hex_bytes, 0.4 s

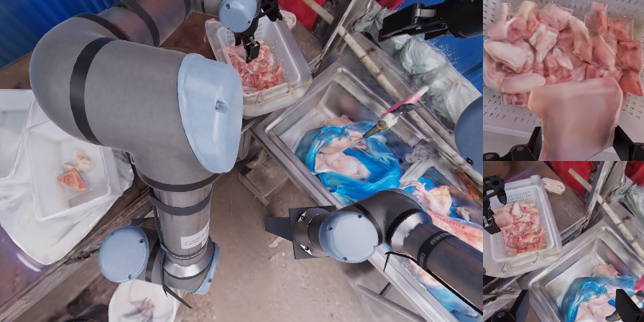R 314 321 330, -3 87 48, 100 0 7, 87. L 32 647 566, -1 100 0, 50 0 -87, 74. Camera 804, 4 97 25, 100 -4 0

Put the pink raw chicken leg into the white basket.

80080080080080080000D95489E8A27EA8148A19C7
